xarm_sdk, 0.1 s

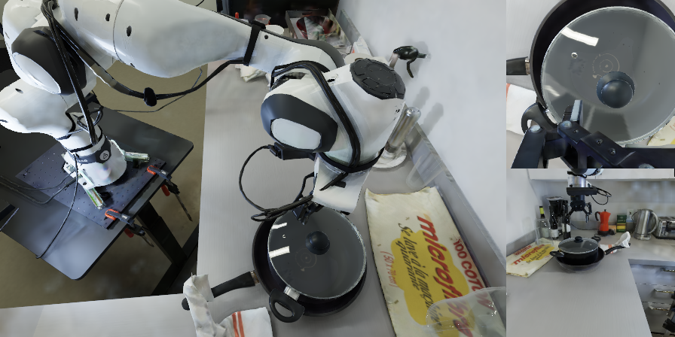R 742 30 254, -1 0 -100, 63 77 -1, 88. Camera 733 -277 778, -27 54 -80, 90 44 -1
arm.set_servo_cartesian([741.8, 30.2, 253.9, -179.6, -0.1, 140.7])
arm.set_gripper_position(846)

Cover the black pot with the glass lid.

arm.set_servo_cartesian([742.7, 32.6, 255.8, -179.8, -0.3, 140.7])
arm.set_gripper_position(850)
